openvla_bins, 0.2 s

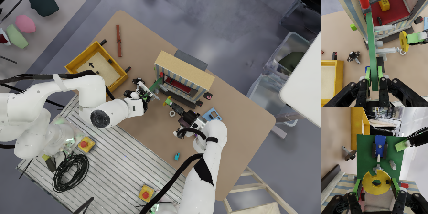R 37 -27 1091, -78 -60 19, -14 -12 -98, 63. L -87 -44 1035, 35 -25 90, 73 68 -10, 13. Camera 1267, 0 -14 -99

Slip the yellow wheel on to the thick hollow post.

124 123 127 128 108 146 74 128 128 128 128 128 128 1
